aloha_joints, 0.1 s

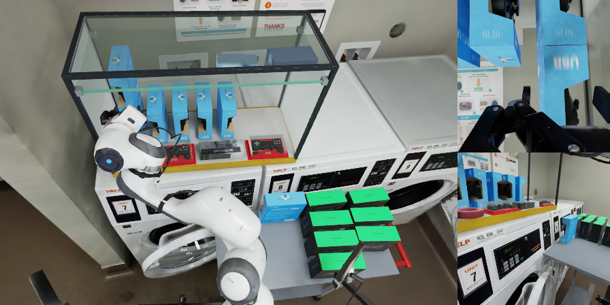R joints 129 -46 -74 -94 -98 123 62, 716 254 288, 91 10 -41, -9 100 3, 71. Camera 4 -12 1028, 58 -8 -81, -5 -100 7
[2.249, -0.800, -1.287, -1.647, -1.715, 2.152, 1.077, 0.81]

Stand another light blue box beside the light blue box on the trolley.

[2.260, -0.791, -1.283, -1.638, -1.723, 2.163, 1.049, 0.80]
